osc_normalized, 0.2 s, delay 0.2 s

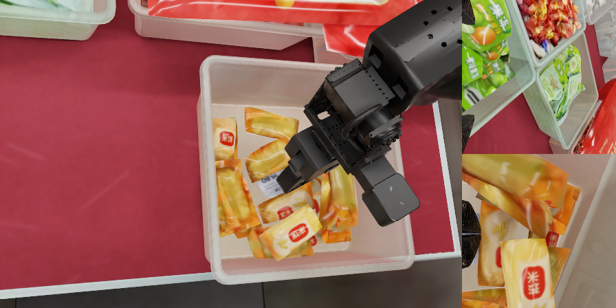R 245 -139 22, -23 -10 -97, -40 92 1, 0. L 271 541 223, 70 -44 -57, -52 -85 1, 92. Camera 157 198 699, 19 -33 -92, -7 -94 33

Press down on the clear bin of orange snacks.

[0.040, 0.042, -0.001, 0.000, 0.000, 0.000, 1.00, 0.000, 0.000, 0.000, 0.000, 0.000, 0.000, -1.00]
